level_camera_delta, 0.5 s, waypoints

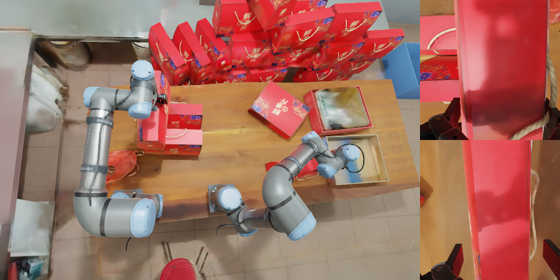R 781 1222 202, 0 100 0, 19 0 -98, 88. L -140 1023 434, 0 100 1, -100 0 1, 88. Camera 1515, 13 96 25, 99 -13 0

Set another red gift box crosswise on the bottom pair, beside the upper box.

R500500500 L500437500
